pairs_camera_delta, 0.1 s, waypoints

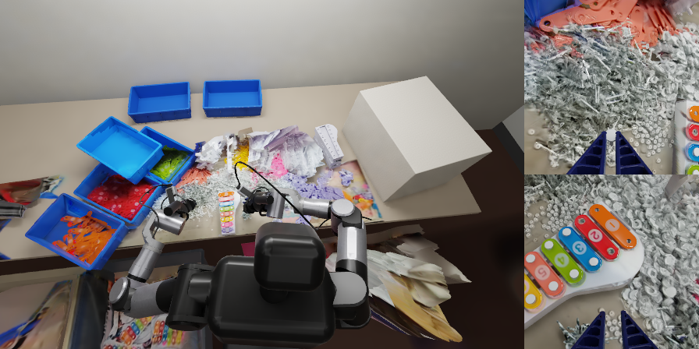R -85 131 1267, -56 4 83, 52 -77 38, 15. L -353 135 1248, 1 -19 98, 92 -39 -9, 10. Camera 1284, 2 -48 -88

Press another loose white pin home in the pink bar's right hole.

R: position x=+36 y=-9 z=-2 rotation rx=-2.0 ry=+4.2 rz=-2.3 grip=+1 | L: position x=+22 y=-4 z=+5 rotation rx=+4.1 ry=+0.2 rz=+3.4 grip=-10
